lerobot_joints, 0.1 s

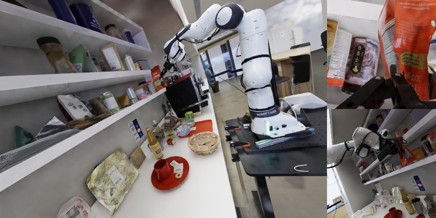R joints -12 -6 -17 -109 47 147 -67, 632 -292 607, 84 2 -55, -9 99 -9, 25. Camera 237 763 547, 41 -89 -20, -88 -32 -36
{"j1.pos": -11.9, "j2.pos": -5.8, "j3.pos": -16.8, "j4.pos": -109.4, "j5.pos": 46.6, "j6.pos": 146.7, "j7.pos": -67.1, "grip.pos": 29}

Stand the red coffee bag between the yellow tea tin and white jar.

{"j1.pos": -11.6, "j2.pos": -3.5, "j3.pos": -16.7, "j4.pos": -106.9, "j5.pos": 46.5, "j6.pos": 146.5, "j7.pos": -66.2, "grip.pos": 0}
